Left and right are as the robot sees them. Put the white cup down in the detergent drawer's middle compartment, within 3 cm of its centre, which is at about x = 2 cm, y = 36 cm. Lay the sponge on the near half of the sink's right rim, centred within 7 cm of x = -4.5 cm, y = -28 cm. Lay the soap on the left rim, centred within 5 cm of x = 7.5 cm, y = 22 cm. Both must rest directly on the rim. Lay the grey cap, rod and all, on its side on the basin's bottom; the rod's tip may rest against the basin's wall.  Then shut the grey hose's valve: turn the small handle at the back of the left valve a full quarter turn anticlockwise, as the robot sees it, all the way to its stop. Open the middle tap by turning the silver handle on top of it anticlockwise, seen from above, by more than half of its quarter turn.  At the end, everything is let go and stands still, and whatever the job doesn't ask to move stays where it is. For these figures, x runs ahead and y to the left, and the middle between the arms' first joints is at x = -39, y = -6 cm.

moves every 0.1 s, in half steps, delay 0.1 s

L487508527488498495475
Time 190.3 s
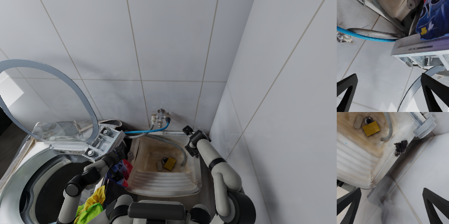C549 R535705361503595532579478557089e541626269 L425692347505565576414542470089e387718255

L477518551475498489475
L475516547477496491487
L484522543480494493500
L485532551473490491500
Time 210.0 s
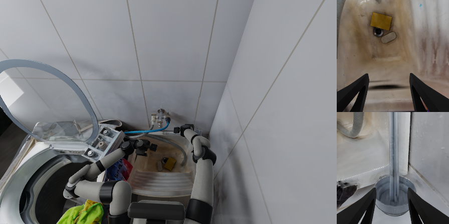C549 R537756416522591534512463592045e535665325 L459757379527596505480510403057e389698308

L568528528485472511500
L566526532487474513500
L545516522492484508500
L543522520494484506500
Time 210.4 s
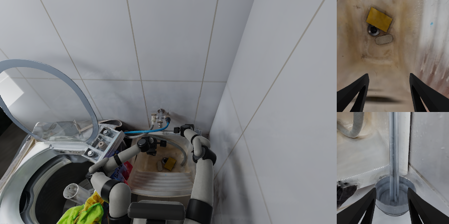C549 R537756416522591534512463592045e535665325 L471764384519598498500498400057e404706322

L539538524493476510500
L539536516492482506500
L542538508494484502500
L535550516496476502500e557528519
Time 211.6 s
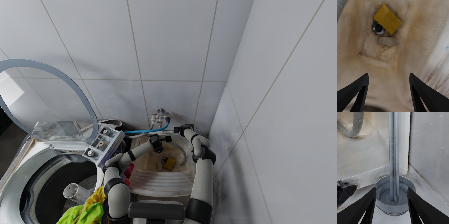C549 R537756416522591534512463592045e535665325 L477773392513599498525495403057e419711330

hold
hold
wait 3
L528512496500494502533
L556522493498490504533
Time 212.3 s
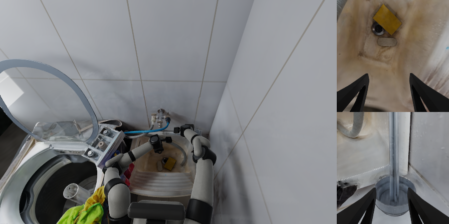C549 R537756416522591534512463592045e535665325 L478773392513599498525495403064e420711330

L565524488498490502520
L544538498500486498500
L520558507502478496500
L512572503500476494500
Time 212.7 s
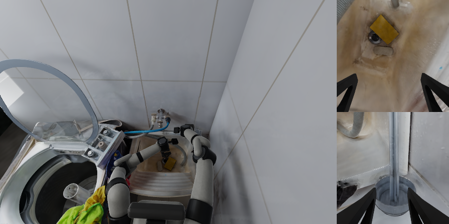C549 R537756416522591534512463592045e535665325 L489779391513599499532495405089e429717332

L512574499500476492500
L512572503501474490500
L506562502500476492500
L504566498500476492500
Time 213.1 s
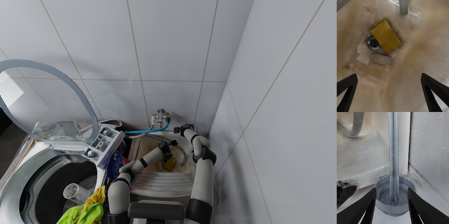C549 R537756416522591534512463592045e535665325 L491793392519598503547494412089e435730327

L508570502501472490500
L504558500500478492500
L505564490498478492500
L506564500503472490500
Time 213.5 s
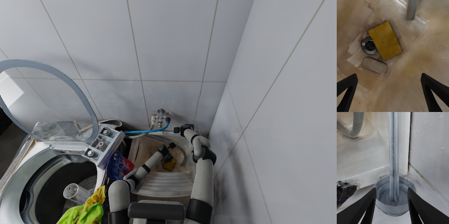C549 R537756416522591534512463592045e535665325 L492806392524597508561491421089e441740320

L504552498502478492500
L507562484498480492500
L506560496502476492500
L502552498502478494500
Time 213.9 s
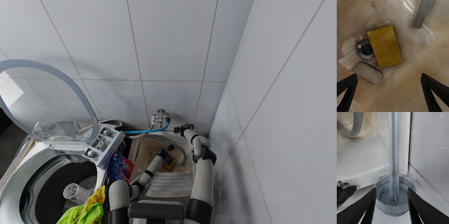C549 R537756416522591534512463592045e535665325 L493816393528595515572490432089e448747313

L505550486498486494500
L504540492500488496500
L500534496500490498500
L502528496498492498500
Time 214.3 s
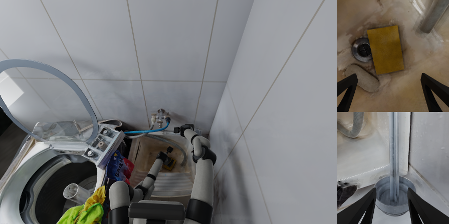C549 R537756416522591534512463592045e535665325 L493825392529594519579488440089e454750309

L500524496498494498500
L498520498500494500500
L500518496
L500518494498494498500
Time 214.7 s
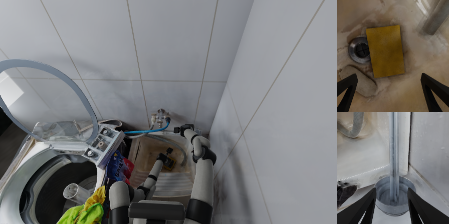C549 R537756416522591534512463592045e535665325 L494829392530593520581487443089e456750309

L496518496500494498500
L496518496
L500512494
L498506496
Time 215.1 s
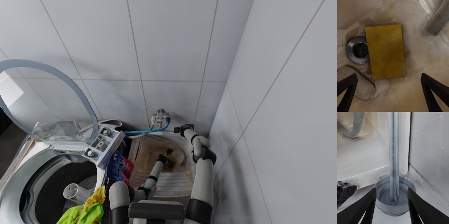C549 R537756416522591534512463592045e535665325 L493831391530593522582486444089e457751308

hold
hold
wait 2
L498524496498498500500
L500546494498496498500
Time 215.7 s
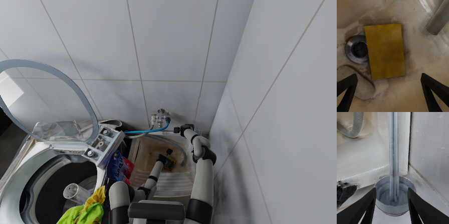C549 R537756416522591534512463592045e535665325 L493832391530593521582486445089e458751308

L500534494
L502526496
L504524506
L502528500500500500500
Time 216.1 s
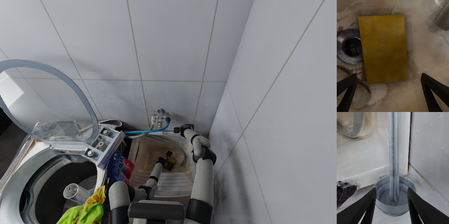C549 R537756416522591534512463592045e535665325 L493840390531593521583484447089e460749310

L500516498
L500508504
L500510508
L498514502
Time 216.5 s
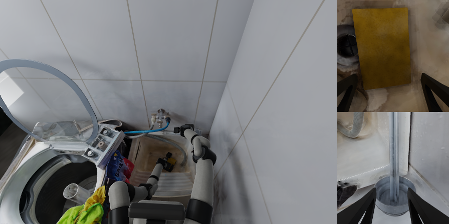C549 R537756416522591534512463592045e535665325 L493845389531593521583484447089e461747313

L500512500
L502504504
L502502506
L502506506
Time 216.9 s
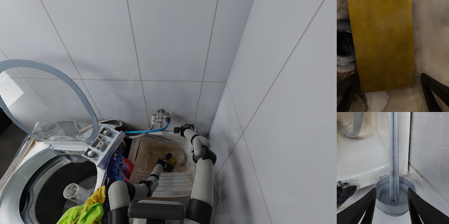C549 R537756416522591534512463592045e535665325 L493848388531593521583484447089e462744316

L500506504
L506498506
L506500500
L508500498
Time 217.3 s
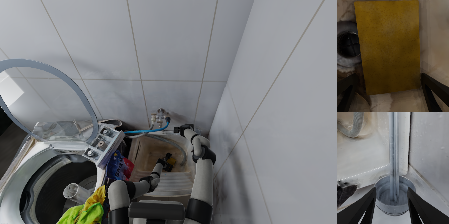C549 R537756416522591534512463592045e535665325 L492849389529593522584486447089e463741320

L506500498
L504500500e492504498
Le490504499
Le490504499
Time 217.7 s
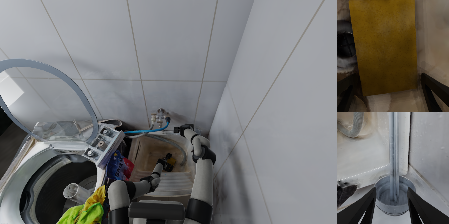C549 R537756416522591534512463592045e535665325 L493849389530593521583485447089e464740320

Le490504501
Le488504501
Le488504501
Le488504501
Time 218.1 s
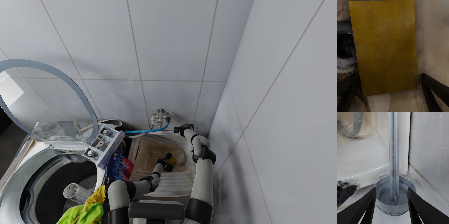C549 R537756416522591534512463592045e535665325 L493849389530593521583485447089e464740320

Le488504501
Le511512483
hold
Le511512483
Le511512483
Le511512483
L502500500500500500469
L502500500500500500469
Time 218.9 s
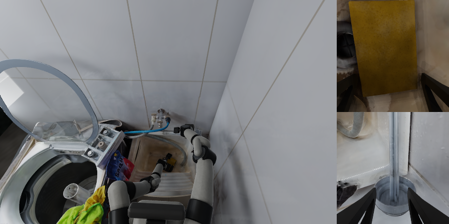C549 R537756416522591534512463592045e535665325 L493849389530593521583485447083e464740320

L500500500500500500482
L500500500500500500494
L500500500500500500494
L500500500500500500494
L498500500500500500504
hold
L500494504
L502490506
L502484508
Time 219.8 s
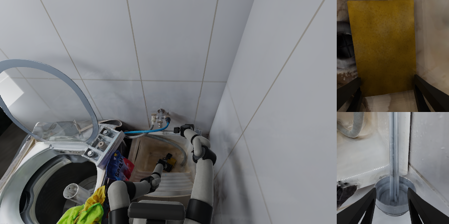C549 R537756416522591534512463592045e535665325 L493849389531593521583484447065e464741319

L499476510
L490484509e486534467
L482504497e497520478
L489518479
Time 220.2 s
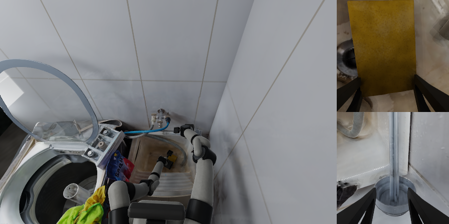C549 R537756416522591534512463592045e535665325 L494843393531592523583486446065e462744317

L501508486
hold
L500498502
hold
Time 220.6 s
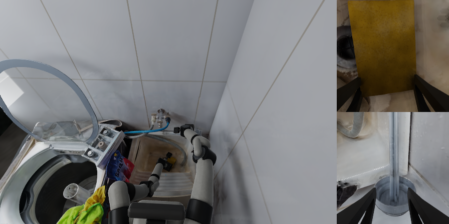C549 R537756416522591534512463592045e535665325 L493846390530593521583485447065e462745315

hold
hold
hold
L508470498496514500500
L516436499494528500500
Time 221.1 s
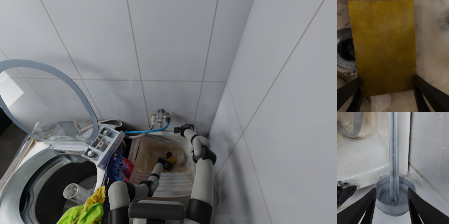C549 R537756416522591534512463592045e535665325 L494845390531593520582485445065e462745315

L516416499496532500500
L509416489494532502500
L509416477494534502500
L509408481498534502500
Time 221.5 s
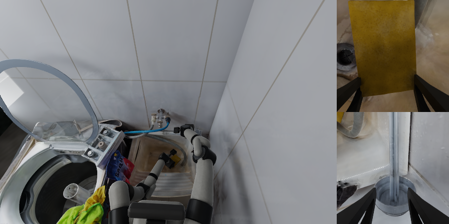C549 R537756416522591534512463592045e535665325 L500828387534594507567481428065e454747313

L513402481500534502500
L513402479500532504500
L515404477500530502500
L517402477502530502500
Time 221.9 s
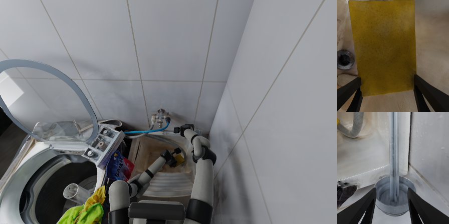C549 R537756416522591534512463592045e535665325 L505808381534594497547480414065e444743316

L516402471502530502500
L518402469502530500500
L518404467504530500500
L520406461504530498500
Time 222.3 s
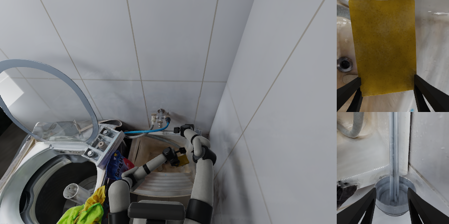C549 R537756416522591534512463592045e535665325 L510788374533594490527480406064e436734323

L533416452506532496500
L543424452508530494500
L554452455508526494500
L560472467508520496500
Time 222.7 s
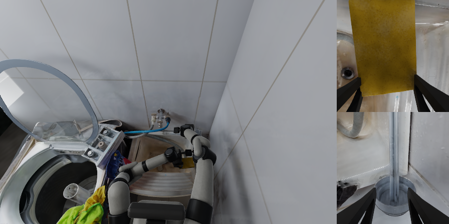C549 R537756416522591534512463592045e535665325 L517773364533593486505483402064e434726328

L563480471508518496500
L559494479508514496500
L550504491508510496500
L542512494506508498500
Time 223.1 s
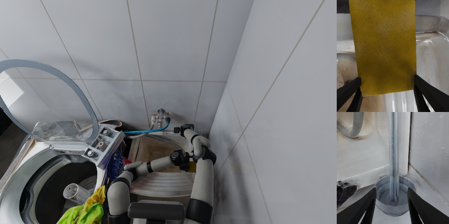C549 R537756416522591534512463592045e535665325 L529770357534593485493487401064e440726329

L534512492506506498500
L528506496506504498500
L518510499
L512514503
